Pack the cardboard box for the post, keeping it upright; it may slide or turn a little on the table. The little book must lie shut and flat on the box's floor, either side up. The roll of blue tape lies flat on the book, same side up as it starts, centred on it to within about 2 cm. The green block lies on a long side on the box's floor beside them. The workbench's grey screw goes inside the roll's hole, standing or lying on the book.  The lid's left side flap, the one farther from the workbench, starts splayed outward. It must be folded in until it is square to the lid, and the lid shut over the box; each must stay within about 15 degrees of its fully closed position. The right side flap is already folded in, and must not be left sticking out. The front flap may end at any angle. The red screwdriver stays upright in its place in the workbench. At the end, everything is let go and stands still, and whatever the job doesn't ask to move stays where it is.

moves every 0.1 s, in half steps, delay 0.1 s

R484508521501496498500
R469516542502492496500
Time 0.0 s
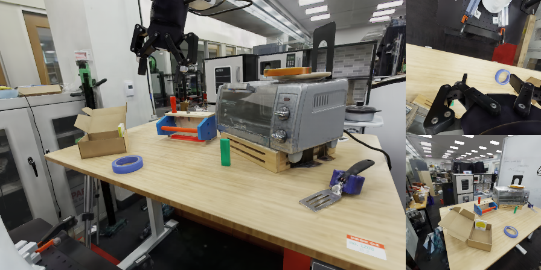C516 R474504372472596497410474534085e407414294

R442530580503486495493
R419540611505484491493
R404548632505482491490
R397554640506480489500
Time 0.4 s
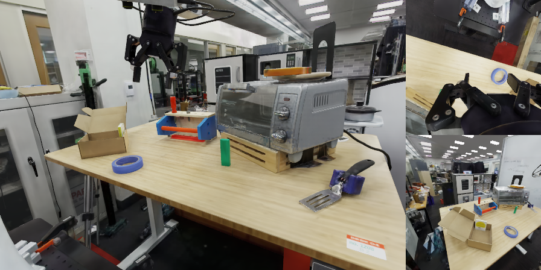C516 R464509385476597496406477525078e407414297

R398556643506480489490
R401556642505480491495
R401554642505480491491
R402554645505480491500
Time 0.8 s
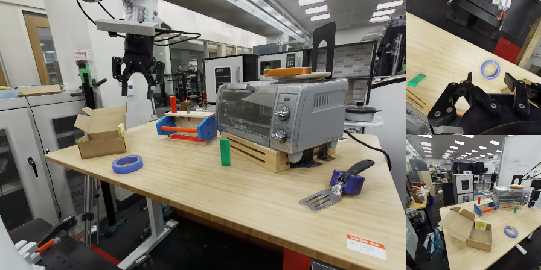C516 R447517405482598496402483512068e409413306

R403550650505480491490
R403550655505480491495
R401550658505480491491
R402552661505480491500
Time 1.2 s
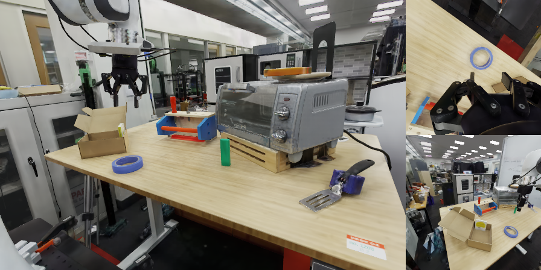C516 R434524422487599497401487501058e411414317

R403554659503480490491
R407554661504480488495
R408554662504480488491
R408554664504480488495
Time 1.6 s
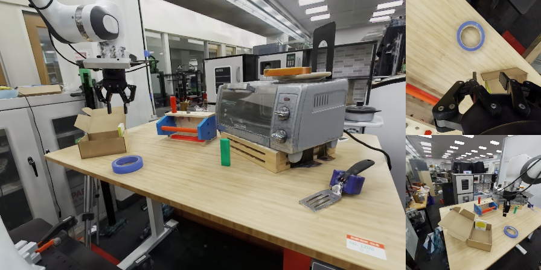C516 R418531442492600498401492489049e411417335

R413552658504480488492
R416550652504482488500
R435540629503486490495
R450532605502490492500
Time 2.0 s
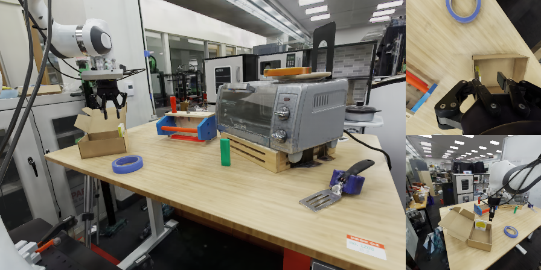C516 R402540464498600499403497476040e410426353

R475518570501494494500
R491504543
R501496523
R505490512
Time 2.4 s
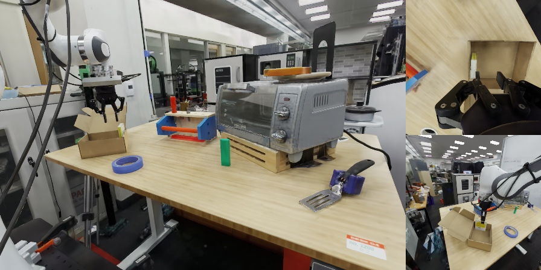C516 R398543472499600500404499473038e408431361

R503490506
R504490505
R503494504
hold
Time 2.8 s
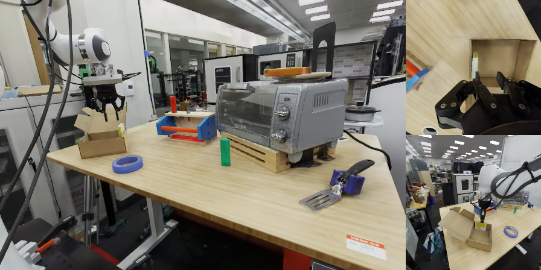C516 R399542473500600500404500473038e408432362

hold
hold
hold
hold
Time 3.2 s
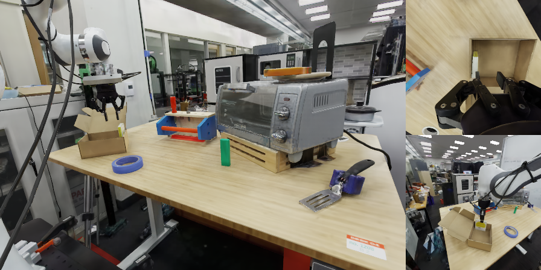C516 R399542473500600499404500474038e408432362

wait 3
R519514512
R534530525
R537550528
R533564528
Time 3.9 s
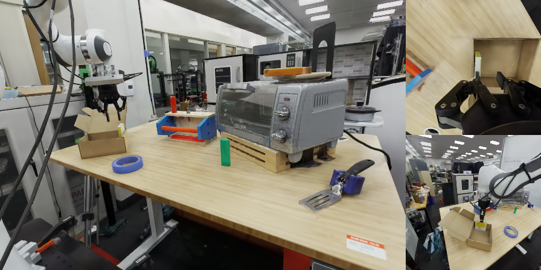C516 R401544474501600499403501475038e409433363

R519568524
R509566521505496503500
R504544518505496503500
R503524515505496503500
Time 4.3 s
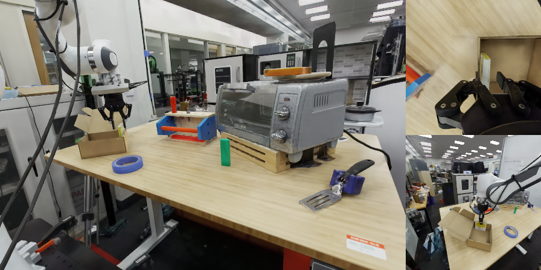C516 R404554475501600497403501476038e409438368

R504508513505496503500
R504500513505496503500
R505498512505496503462
R504500509505496503462
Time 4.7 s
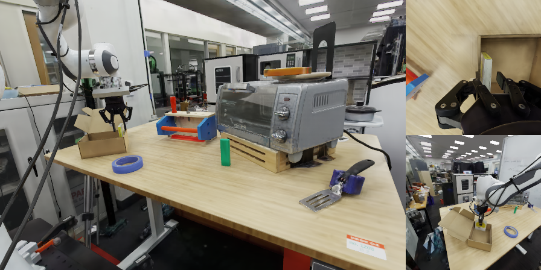C516 R404555476501600498403501476035e409439369

R504502509505496503465
R503504504504496502475
R498504499501498503485
R495504497501500503488
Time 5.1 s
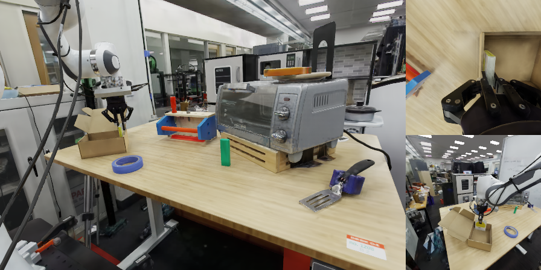C516 R405554477501600499403501474013e410439369

R495504497501500503488
R495504497501500503488
R495504497
R496504495
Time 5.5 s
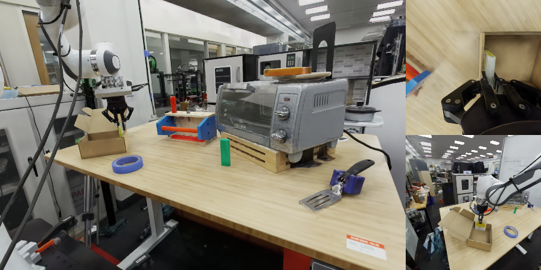C516 R405554477500600500403500474013e410439369

R496504495
R496504495
R490504493502500492490
R488502489504500484490
R483502484507500474490
R481502481510504469490
R482502479509506466490
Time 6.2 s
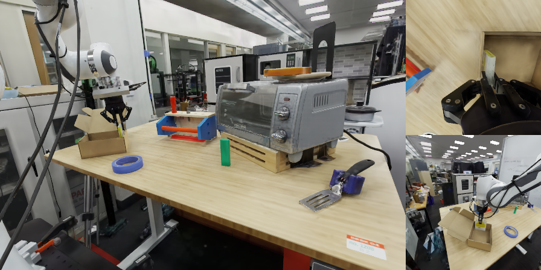C516 R404554477507600502404507472013e408438368

R483502477509506466490
R483504477509506466490
R485506476509506466490
R487506477510506469490
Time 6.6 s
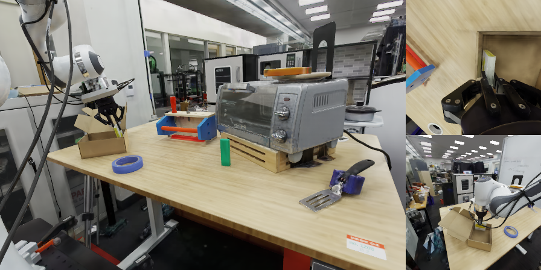C516 R400555476524597507407525472013e402437367

R490508477509506471490
R496506478506506480490
R501506480504508488490
R505504482501508494490
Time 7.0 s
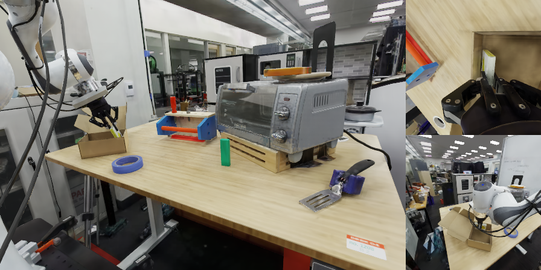C516 R398555476534593510411536473013e398437366

R508504484500508496490
R508504484500508496514
R508504484500508496507
R507504483500506496507
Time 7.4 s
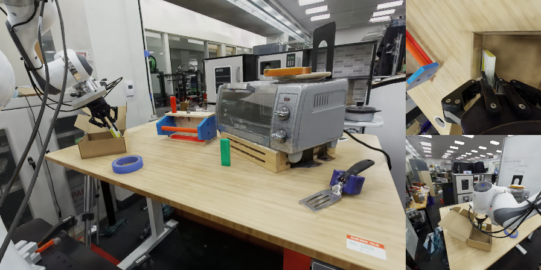C516 R398556475534593510410536474021e397437366

R506496492502506496500
R504488500
R503486504
R500486504
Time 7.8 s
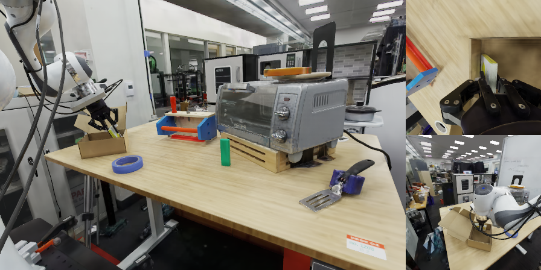C516 R399557473536593509410537476019e397437366

R501488503
R499490502
R500494500
hold
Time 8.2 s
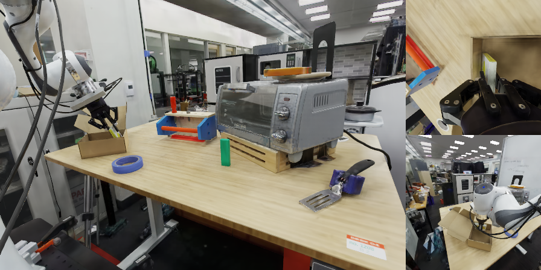C516 R399556474536593510410537477019e396436365

R491504495497498505508
R480510492494498511508
R470516489493498517515
R462522487492498523509
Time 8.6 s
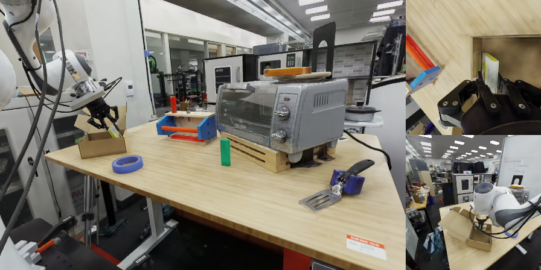C516 R397556473535593509410536477029e397436365

R461528489491498527515
R464532490491498529508
R468538492491496529515
R471544494491496529508
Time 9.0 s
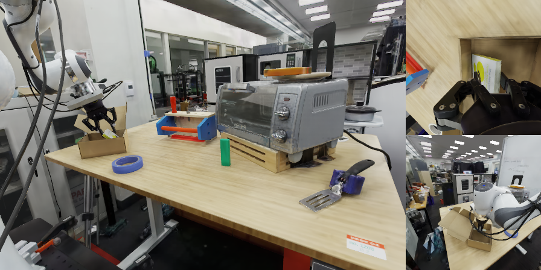C516 R392558471525597506406526477046e398436366

R472550497492496528511
R473554500492496528500
R474556502492496528507
R475556505494496529500
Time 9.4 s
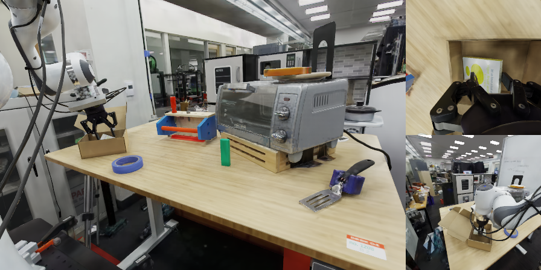C516 R389563470515599503404515476058e400438367

R481544506495498522500
R486532509498498517500
R488520510499498511500
R485514510500496509500
